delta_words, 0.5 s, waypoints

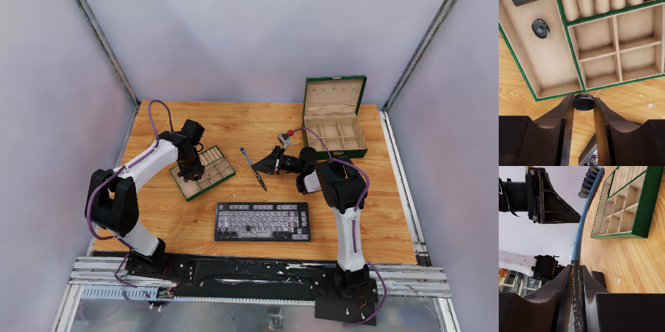R 1 856 510, -97 -4 26, 5 95 32, 8. L -217 867 476, -6 96 27, 94 -4 35, 19. Camera 954, -2 86 51, 100 3 0

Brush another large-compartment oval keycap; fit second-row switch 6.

R right 0 close 8 L right 63 up 28 away 31 tipaway 4 cw 25 tipright 7 close 19
